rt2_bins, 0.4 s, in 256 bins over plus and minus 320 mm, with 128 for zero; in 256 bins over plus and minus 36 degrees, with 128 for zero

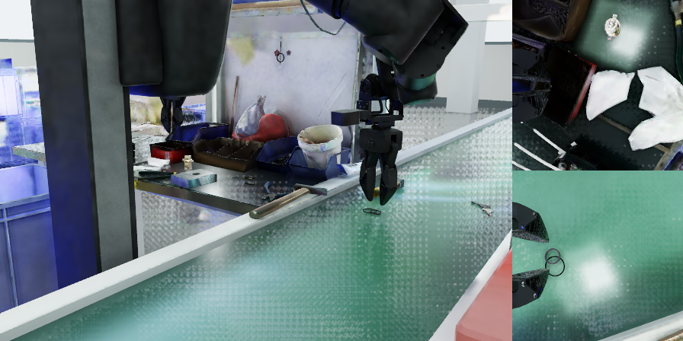R 313 -349 36, 0 0 -100, 38 93 0, 35. L 409 435 104, 8 18 -98, -38 91 13, 9. Camera -711 -795 364, 77 60 -24, 61 -79 0

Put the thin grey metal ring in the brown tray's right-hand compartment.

0 128 128 125 128 128 135 158 128 128 124 128 128 128 255
